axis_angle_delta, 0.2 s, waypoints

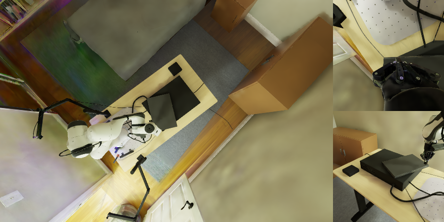R 120 376 63, -5 -2 -100, -90 44 4, 0. Camera 194 489 1452, -8 6 -99, 60 80 0

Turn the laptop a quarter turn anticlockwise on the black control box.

position: 0.6 -2.8 -0.5; rotation: 0.36 -0.81 0.47 3.1; gripper: 0.0
